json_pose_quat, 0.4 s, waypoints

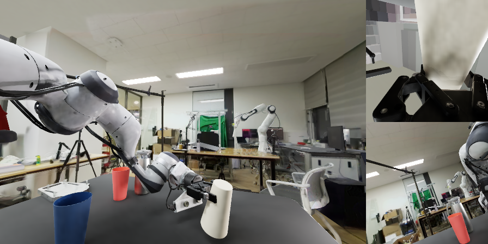R 533 -255 140, -51 -86 1, 86 -51 -2, 65. Camera 82 -324 340, 91 42 8, 42 -91 1
{"arm": {"position": [0.533, -0.255, 0.140], "rotation": [0.346, 0.608, 0.357, -0.620], "gripper": 0.065}}

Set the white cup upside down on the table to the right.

{"arm": {"position": [0.544, -0.254, 0.126], "rotation": [0.363, 0.592, 0.343, -0.632], "gripper": 0.026}}
